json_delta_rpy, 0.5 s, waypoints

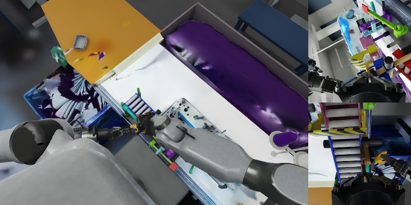R 262 204 189, 0 59 -81, -100 -2 -1, 8. L 215 174 159, 82 -57 -6, 22 41 -89, 0. Camera 137 -34 1086, 24 25 -94, 73 -69 0

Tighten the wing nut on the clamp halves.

{"right": {"position": {"x": 1.5, "y": 0.5, "z": 0.1}, "rotation": {"roll": 0.1, "pitch": -0.2, "yaw": -0.1}, "grip": 0.00}, "left": {"position": {"x": 0.8, "y": 4.6, "z": -11.6}}}
